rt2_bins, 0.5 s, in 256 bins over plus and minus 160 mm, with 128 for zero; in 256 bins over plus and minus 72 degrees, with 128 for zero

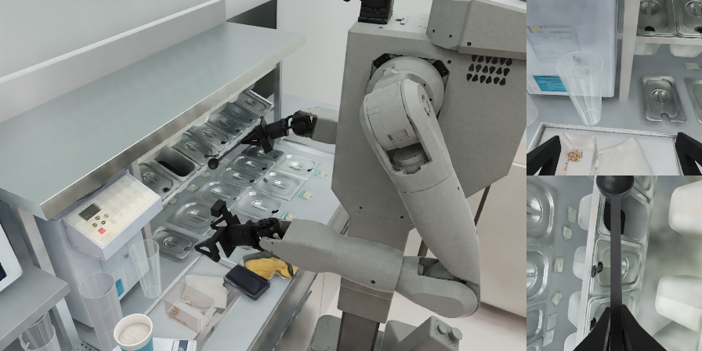R 506 -193 300, 88 25 -40, 39 8 92, 9. L 439 234 236, 92 -4 -39, -4 -100 1, 89. Camera -34 1020 1061, 30 -77 -56, -93 -36 0

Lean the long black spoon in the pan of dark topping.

0 175 158 118 110 130 83 255 128 128 128 128 128 128 2
